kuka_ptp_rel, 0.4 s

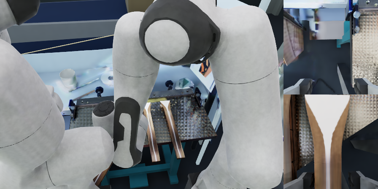R joints 59 26 2 -151 -9 176 147, 182 131 11, -1 0 -100, -52 -85 1, 46. L joints 8 -9 24 -165 9 157 69, 305 401 142, 0 0 -100, 0 -100 0, 56. Camera -230 71 744, 71 -10 -70, -14 -99 0

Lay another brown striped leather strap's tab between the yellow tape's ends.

R: PTP_REL {A1 0.36, A2 1.22, A3 -0.34, A4 0.43, A5 -0.02, A6 0.82, A7 0.07}
R: GRIP(46.9)
L: GRIP(57.5)
